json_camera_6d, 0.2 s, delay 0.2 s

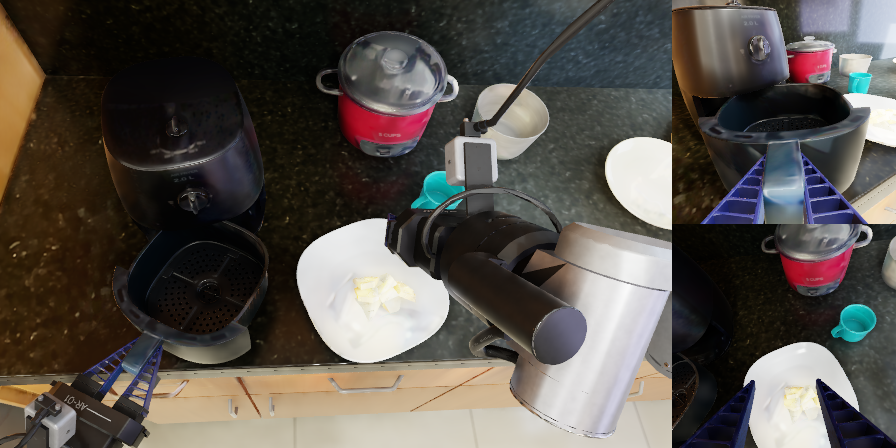R 94 -7 556, -25 -31 92, 97 1 26, 55. L -243 159 589, 41 -74 53, 90 41 -13, 27. Camera 741, 8 -48 -88
{"right": {"position": [0.094, -0.007, 0.556], "rotation": [0.086, -0.951, -0.297, 0.965, 0.006, 0.261], "gripper": 0.055}, "left": {"position": [-0.243, 0.159, 0.589], "rotation": [0.121, -0.530, -0.839, 0.904, 0.408, -0.127], "gripper": 0.027}}

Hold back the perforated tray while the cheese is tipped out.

{"right": {"position": [0.094, -0.007, 0.556], "rotation": [0.086, -0.951, -0.298, 0.966, 0.006, 0.260], "gripper": 0.053}, "left": {"position": [-0.243, 0.151, 0.593], "rotation": [0.129, -0.520, -0.844, 0.909, 0.403, -0.110], "gripper": 0.000}}
